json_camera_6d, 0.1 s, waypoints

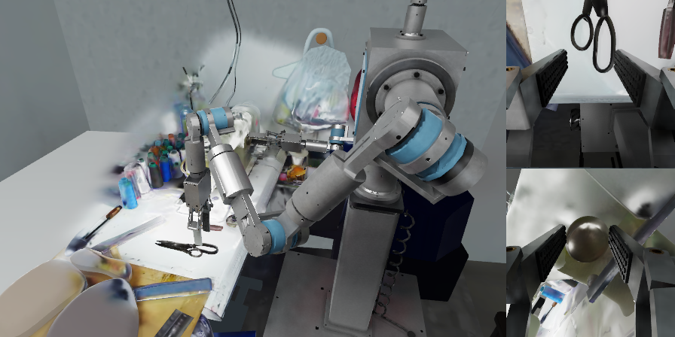R -5 -131 1438, -96 -14 24, 16 44 88, 46. L -148 195 976, -2 84 55, 27 -52 81, 49. Camera 754, -1 -86 -52
{"right": {"position": [-0.005, -0.131, 1.438], "rotation": [0.229, -0.886, 0.403, 0.162, 0.443, 0.882], "gripper": 0.046}, "left": {"position": [-0.148, 0.195, 0.976], "rotation": [-0.961, -0.167, 0.219, 0.274, -0.523, 0.807], "gripper": 0.049}}

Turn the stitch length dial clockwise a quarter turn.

{"right": {"position": [-0.005, -0.131, 1.438], "rotation": [0.229, -0.888, 0.399, 0.163, 0.439, 0.884], "gripper": 0.059}, "left": {"position": [-0.152, 0.192, 0.976], "rotation": [-0.962, -0.171, 0.211, 0.270, -0.518, 0.811], "gripper": 0.048}}
